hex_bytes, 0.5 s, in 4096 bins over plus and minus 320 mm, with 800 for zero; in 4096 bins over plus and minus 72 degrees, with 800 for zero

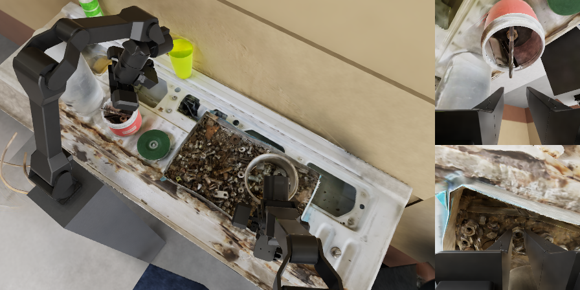R 134 894 165, 5 99 16, -96 0 30, 11. L -284 758 490, -55 82 -16, 23 -4 -97, 25. Camera 914, 0 91 41, 100 0 0

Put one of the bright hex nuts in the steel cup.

7A78015D67FB6F67F9FFF800800800800800800B2D
